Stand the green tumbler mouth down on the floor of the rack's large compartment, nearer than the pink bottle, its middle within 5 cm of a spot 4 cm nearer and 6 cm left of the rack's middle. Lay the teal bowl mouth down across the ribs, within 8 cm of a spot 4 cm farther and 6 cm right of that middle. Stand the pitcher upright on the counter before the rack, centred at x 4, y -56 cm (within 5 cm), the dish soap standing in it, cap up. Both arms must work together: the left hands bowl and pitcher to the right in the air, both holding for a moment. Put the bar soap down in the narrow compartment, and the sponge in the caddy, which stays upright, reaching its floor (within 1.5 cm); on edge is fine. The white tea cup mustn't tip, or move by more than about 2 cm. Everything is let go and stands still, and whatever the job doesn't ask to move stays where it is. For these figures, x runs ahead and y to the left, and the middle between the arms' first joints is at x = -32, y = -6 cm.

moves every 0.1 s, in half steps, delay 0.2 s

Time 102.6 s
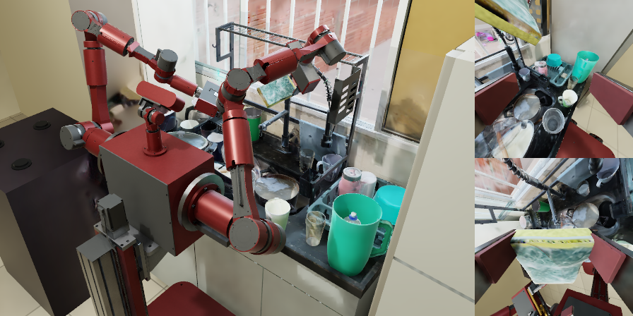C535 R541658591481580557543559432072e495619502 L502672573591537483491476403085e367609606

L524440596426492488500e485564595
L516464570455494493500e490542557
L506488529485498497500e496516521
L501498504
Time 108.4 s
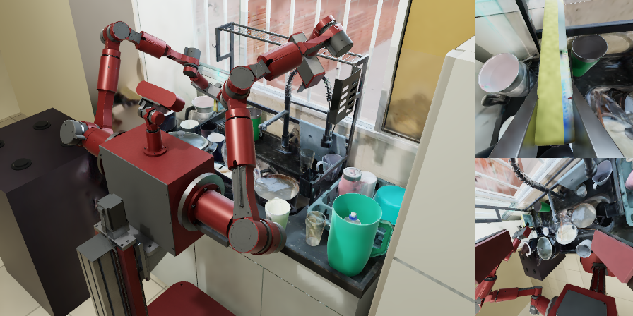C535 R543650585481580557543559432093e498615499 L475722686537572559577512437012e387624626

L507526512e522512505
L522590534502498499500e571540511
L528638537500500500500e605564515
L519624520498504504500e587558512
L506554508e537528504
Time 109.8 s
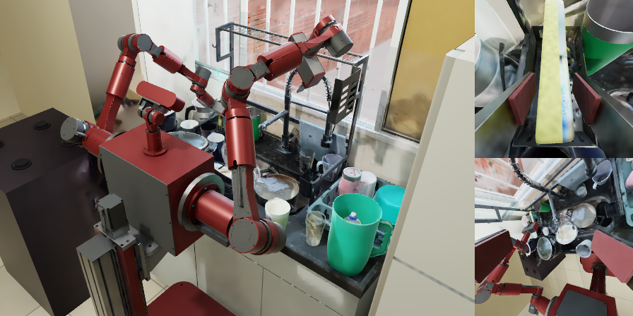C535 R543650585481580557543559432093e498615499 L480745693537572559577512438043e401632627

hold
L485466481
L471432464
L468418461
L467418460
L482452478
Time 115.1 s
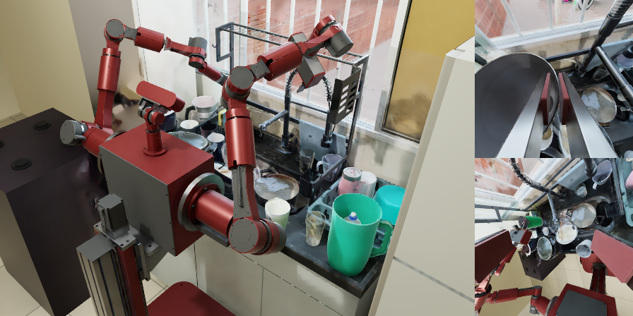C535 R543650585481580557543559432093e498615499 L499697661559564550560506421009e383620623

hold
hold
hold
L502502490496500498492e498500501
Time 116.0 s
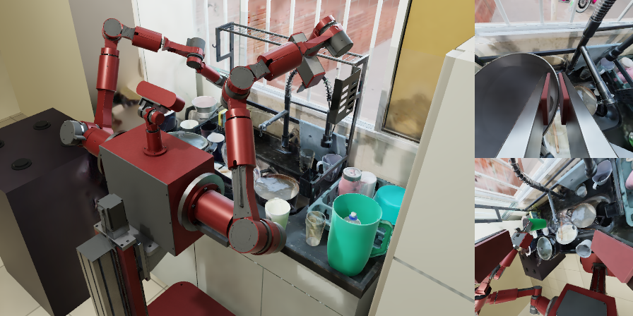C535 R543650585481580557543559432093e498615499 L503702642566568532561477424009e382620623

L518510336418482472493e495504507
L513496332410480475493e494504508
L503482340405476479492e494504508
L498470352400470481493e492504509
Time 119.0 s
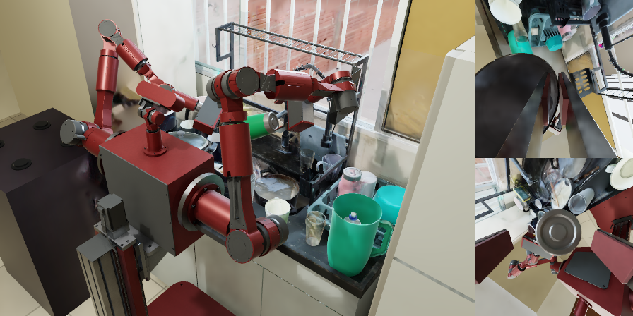C535 R526668547450568553500561421093e498602471 L500690573592534480531470590009e377623628

hold
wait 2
R485518517e495504512
R459554544e478514533
R453564546500500503500e475518539
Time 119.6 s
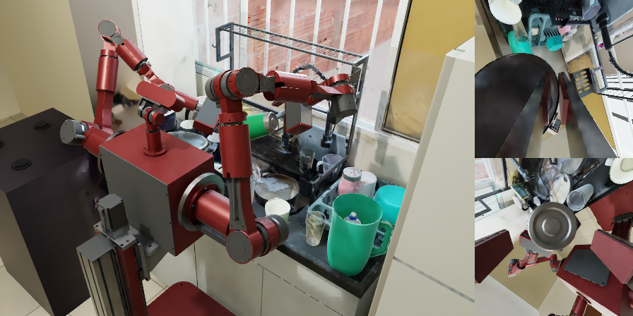C535 R524671549449568553499561421093e497603471 L500690573592534480531470590009e377623628

R476534522e488510520
R495508504
hold
hold
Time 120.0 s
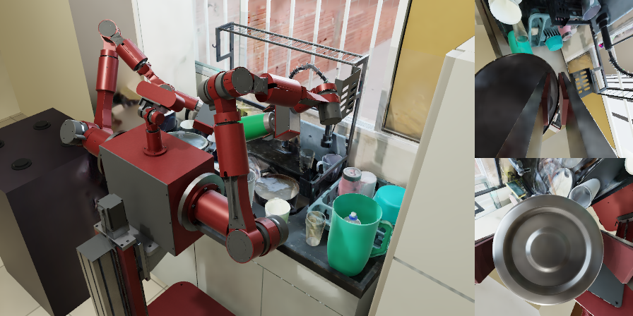C535 R519677554448568552499561420093e494605475 L500690573592534480531470590009e377623628

hold
R500500500502500499463
R500500500502500499463
R500500500500500500483
R500500500500500500483
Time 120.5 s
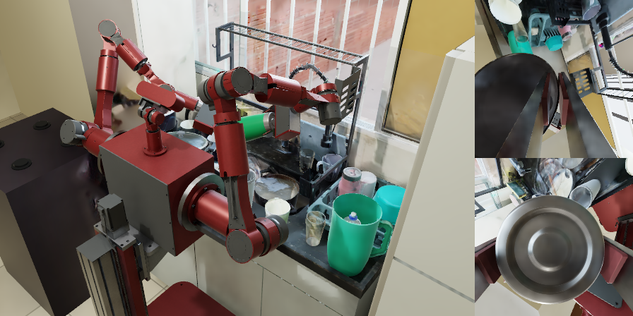C535 R519677554449568553499561421074e494605475 L500689573592534480531470590009e377623628

R500500500500500500483
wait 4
L500500500500500500531
L500500500500500500531
L500500500500500500514
hold
hold
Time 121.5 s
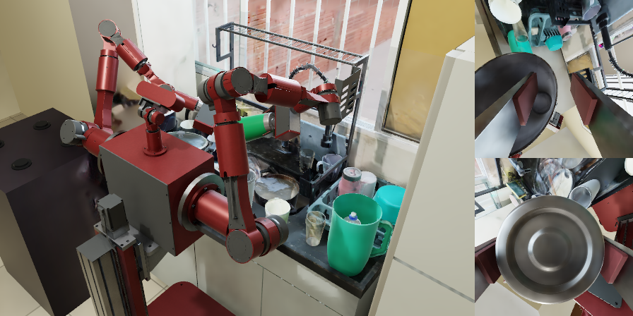C535 R519677553449568553499561421074e494604474 L500689573592534480531470590039e376624628

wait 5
L481504508e484504508
L446512519e451512525
L441512520e445514527
L472504510e473508514
L494500502
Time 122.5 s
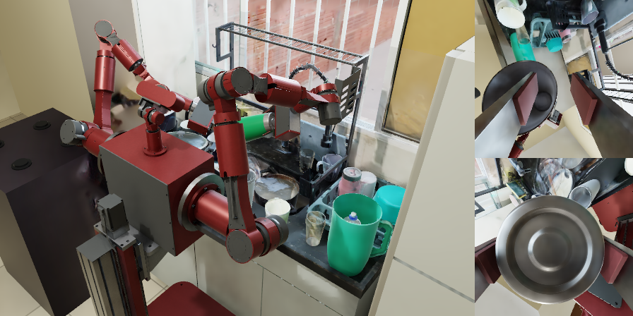C535 R519677553449568553499561421074e494604474 L491691576592534480530472591039e371625631

hold
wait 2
R506506501499498496490e504500502
R526520500500494487490e517498502
R553540498499488477490e537496504
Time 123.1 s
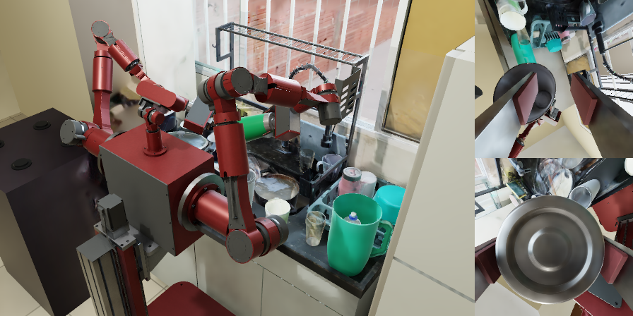C535 R520678553449569552500561421074e496604475 L491691576592534480530471591039e369626632

R577556496498482466490e555494504
R599568494499476457490e568496504
R620572495501470450490e579498505
R638572495500466446490e586500504
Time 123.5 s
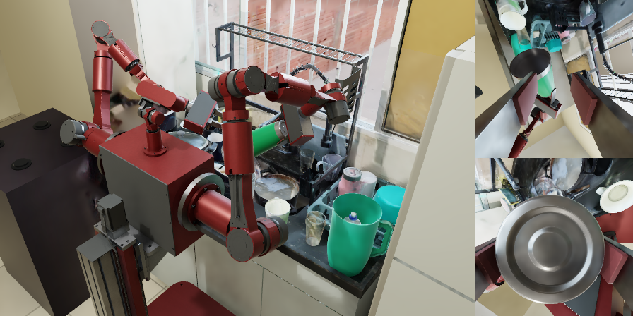C535 R535689553461580546526557422074e506604475 L491691576592534480530471591039e369626632

R651568498499462442490e591506503
R659560502500460440490e591510503
R657550503500460443490e587514502
R650540507501460448490e582516500
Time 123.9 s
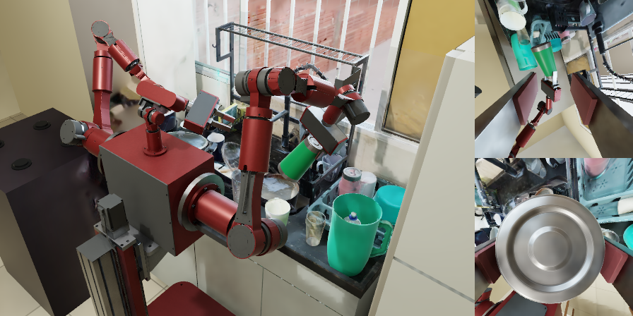C535 R571704553491592538573532439074e525605476 L491691576592534480530471591039e369626632

R634530509500464453490e572516500
R613520509500472459490e558516499
R585512506499480470490e542512497
R549506504499488483490e527508498
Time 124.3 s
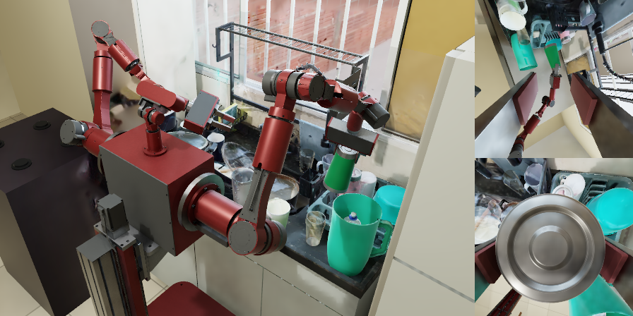C535 R596710554511592538591506459074e538607477 L491691576592534480530471591039e369626632

R518502500501494494490e510504500
hold
hold
hold
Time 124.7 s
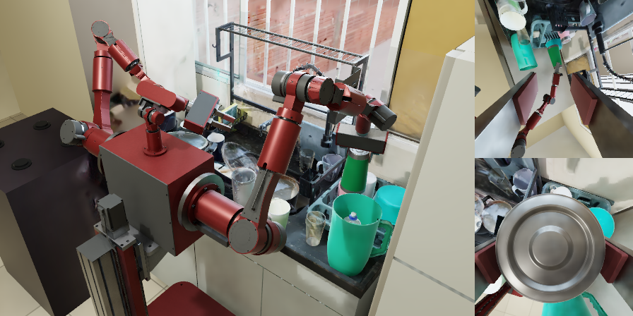C535 R602711554515591539593500464074e542609477 L491691576592534480530471591039e369626632

hold
R504540507e515512516
R507612518e549536538
R503626516e556542540
R499564506e529522520
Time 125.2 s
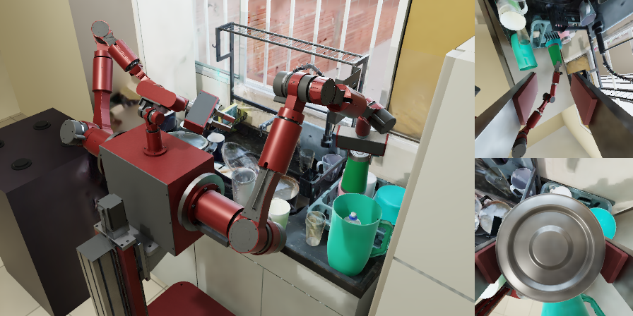C535 R603725557515591539593500464074e546612479 L491691576592534480530471591039e369626632

R498512501
hold
hold
hold
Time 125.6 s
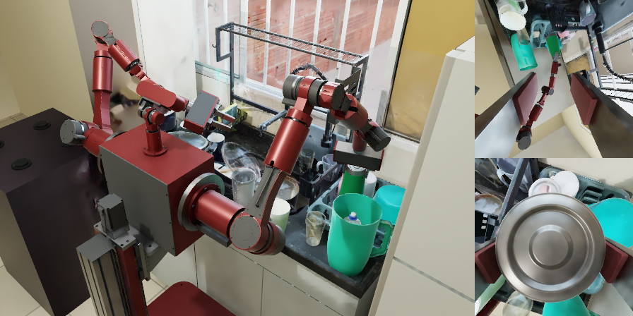C535 R603730557515591539593500464074e552617484 L491691576592534480530471591039e369626632

R504540507e518518516
R507612518e556554540
R504624515e564562541
R499566506e534534519
R500516500
hold
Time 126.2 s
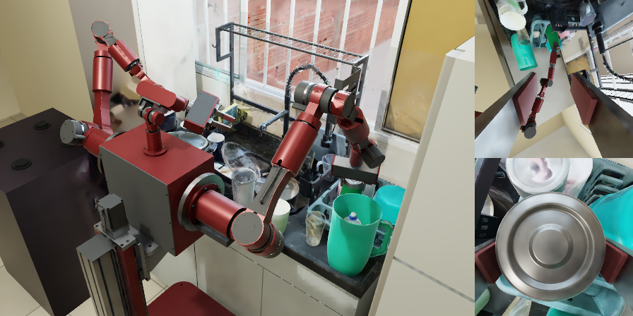C535 R603749560515591539593500464074e559624489 L491691576592534480530471591039e369626632

hold
hold
R500500500499500498514
R500500500499500498512
hold
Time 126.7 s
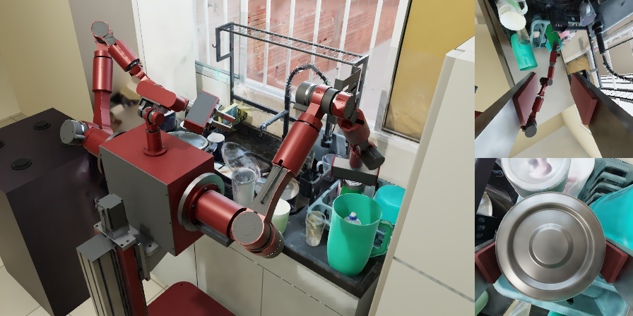C535 R604749560515591539593500464082e560624489 L491691576592534480530471591039e369626632

hold
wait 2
R500460500
R500420500
R497416497
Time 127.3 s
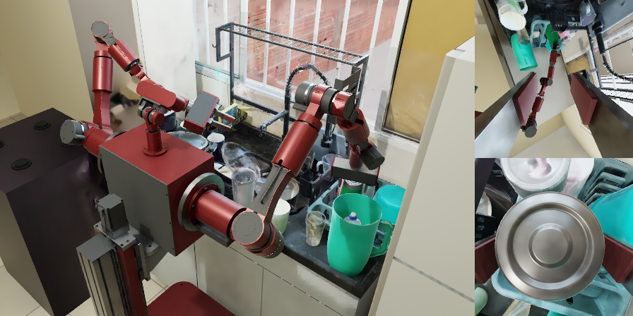C535 R604745560516591539593499464087e557622489 L491691576592534480530471591039e369626632

R495424494e446466490
R494428492e445468493
R492430494
R495458497
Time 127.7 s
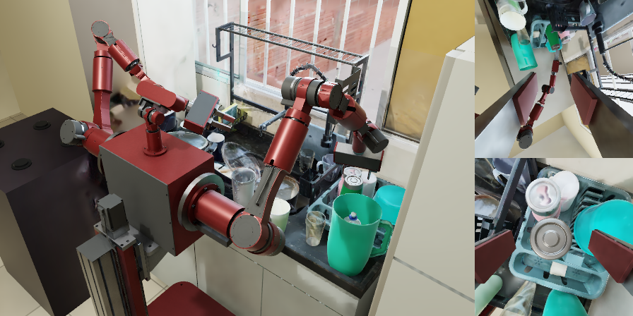C535 R603729558516591539593499464087e548616486 L491691576592534480530471591039e369626632

R497490500
hold
hold
hold
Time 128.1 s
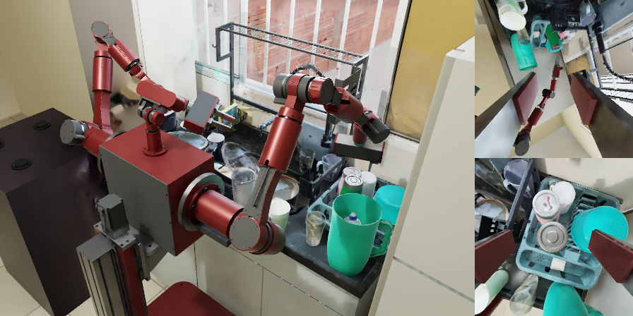C535 R603723558516591539593499464086e544613484 L491691576592534480530471591039e369626632

hold
hold
hold
hold
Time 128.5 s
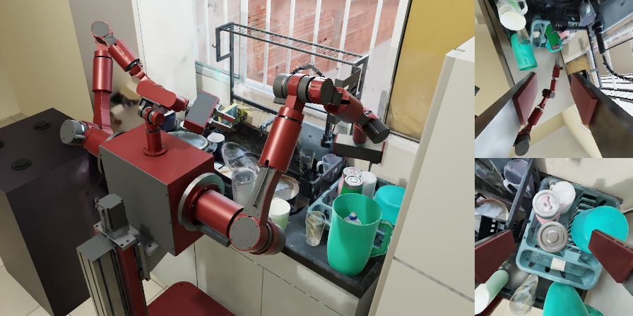C535 R603723558516591539593499464086e544613484 L491691576592534480530471591039e369626632

hold
hold
hold
hold
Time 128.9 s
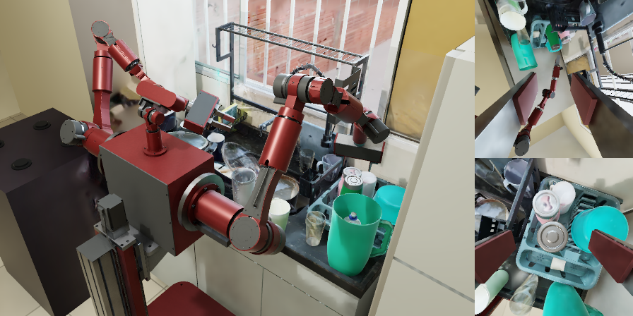C535 R603723558516591539593499464086e544613484 L491691576592534480530471591039e369626632

hold
hold
hold
hold
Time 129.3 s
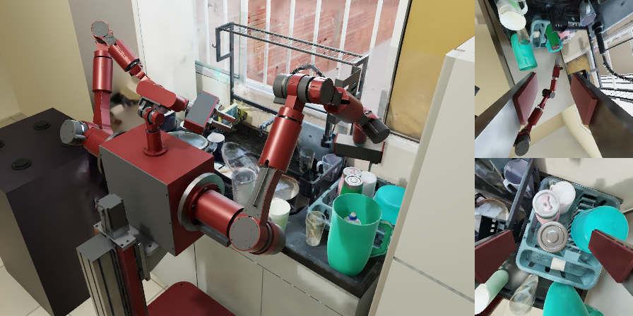C535 R603723558516591539593499464086e544613484 L491691576592534480530471591039e369626632

done
